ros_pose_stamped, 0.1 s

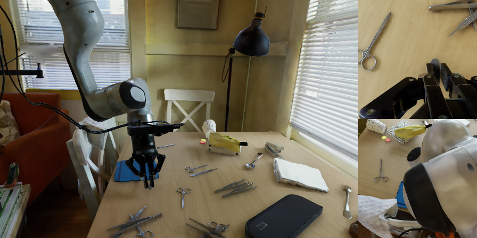R 454 20 39, -2 -48 -88, -100 3 1, 12. Camera 252 -579 432, 43 86 -27, 90 -44 3
pose: {position: {x: 0.4543, y: 0.0198, z: 0.0394}, orientation: {x: 0.676, y: -0.695, z: 0.167, w: 0.180}}
gripper: {position: 0.0120}

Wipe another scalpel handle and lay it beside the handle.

pose: {position: {x: 0.4515, y: 0.0125, z: 0.0755}, orientation: {x: 0.671, y: -0.708, z: 0.149, w: 0.162}}
gripper: {position: 0.0000}
